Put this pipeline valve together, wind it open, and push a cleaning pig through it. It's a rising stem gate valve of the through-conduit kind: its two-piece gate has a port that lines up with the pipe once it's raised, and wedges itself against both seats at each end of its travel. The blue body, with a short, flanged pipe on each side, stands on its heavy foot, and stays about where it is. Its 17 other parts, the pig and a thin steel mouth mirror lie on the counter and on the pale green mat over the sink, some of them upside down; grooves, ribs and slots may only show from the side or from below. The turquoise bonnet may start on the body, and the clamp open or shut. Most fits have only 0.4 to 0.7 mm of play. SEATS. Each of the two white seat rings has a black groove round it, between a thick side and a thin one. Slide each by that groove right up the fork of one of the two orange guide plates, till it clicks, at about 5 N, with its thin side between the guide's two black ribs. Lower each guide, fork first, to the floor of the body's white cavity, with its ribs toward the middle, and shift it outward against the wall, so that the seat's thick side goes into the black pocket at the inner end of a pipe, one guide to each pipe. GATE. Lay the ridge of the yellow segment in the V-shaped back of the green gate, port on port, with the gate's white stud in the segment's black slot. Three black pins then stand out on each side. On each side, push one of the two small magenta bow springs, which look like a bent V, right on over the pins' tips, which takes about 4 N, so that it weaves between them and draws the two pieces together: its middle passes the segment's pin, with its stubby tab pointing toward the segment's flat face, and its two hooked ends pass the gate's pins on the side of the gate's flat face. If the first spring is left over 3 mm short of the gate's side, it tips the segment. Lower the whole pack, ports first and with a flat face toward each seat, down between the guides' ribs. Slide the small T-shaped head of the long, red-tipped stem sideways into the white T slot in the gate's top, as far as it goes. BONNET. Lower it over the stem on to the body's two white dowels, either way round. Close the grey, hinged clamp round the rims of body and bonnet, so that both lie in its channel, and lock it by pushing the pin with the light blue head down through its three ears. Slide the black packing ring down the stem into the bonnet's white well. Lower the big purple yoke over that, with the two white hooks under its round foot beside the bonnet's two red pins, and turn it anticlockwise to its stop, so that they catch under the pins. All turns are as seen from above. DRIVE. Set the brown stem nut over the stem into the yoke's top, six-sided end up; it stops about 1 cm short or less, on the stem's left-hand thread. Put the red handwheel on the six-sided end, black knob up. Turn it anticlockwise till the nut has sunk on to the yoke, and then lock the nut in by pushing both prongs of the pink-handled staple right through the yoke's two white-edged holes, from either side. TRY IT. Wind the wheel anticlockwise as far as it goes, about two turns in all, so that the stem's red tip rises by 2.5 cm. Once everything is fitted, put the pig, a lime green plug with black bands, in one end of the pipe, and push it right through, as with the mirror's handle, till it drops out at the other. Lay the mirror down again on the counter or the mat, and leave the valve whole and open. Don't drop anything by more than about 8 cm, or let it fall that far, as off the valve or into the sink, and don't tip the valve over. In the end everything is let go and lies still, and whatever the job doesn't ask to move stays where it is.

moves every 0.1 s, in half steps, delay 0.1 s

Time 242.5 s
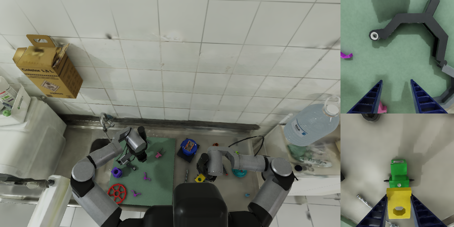C561 R543783302499600500570501429038e609705292 L450782331495600495442501581048e410689287

R504502502
hold
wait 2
R500508500
R498514501
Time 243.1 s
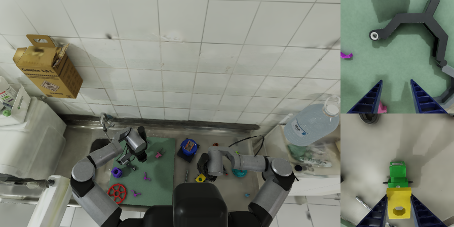C561 R544784302499600501570501428038e609706291 L450782331495600495442501581048e410689287

R499512498
R500510500
R500512500
R499512498
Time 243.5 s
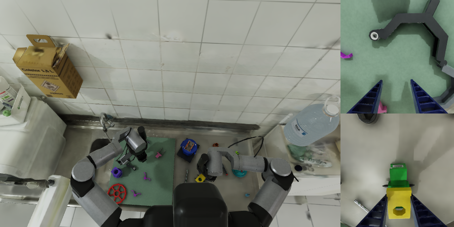C561 R543786302499600500570501428038e609707291 L450782331495600495442501581048e410689287

R499508498499498498490
R500508500
R500510500
R500506500
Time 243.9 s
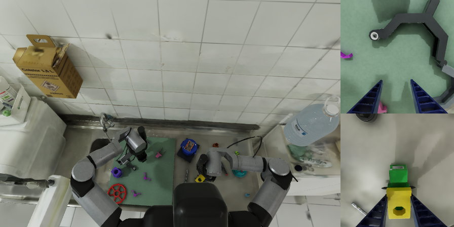C561 R543788302500600500570500429038e609708292 L450782331495600495442501581048e410689287

hold
hold
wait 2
R500500500500500500514
R500500500500500500508
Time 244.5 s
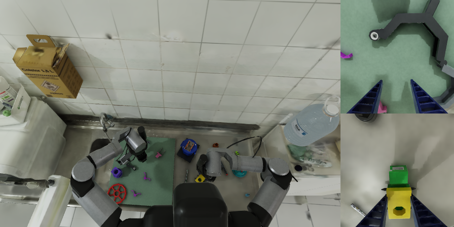C561 R543788302500600500570500429039e609708292 L450782331495600495442501581048e410689287

R500500500500500500506
hold
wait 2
R498488501
R499474503
